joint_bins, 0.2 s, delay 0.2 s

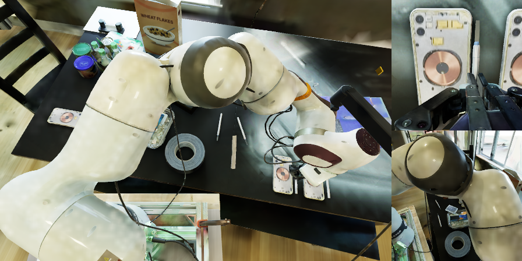R joints -27 65 -52 -100 65 128 82, 181 -603 33, 1 2 -100, -17 -98 -2, 8. Camera -10 -188 809, 44 -3 -90, 0 -100 4

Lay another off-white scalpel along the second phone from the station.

128 128 128 128 128 128 128 1
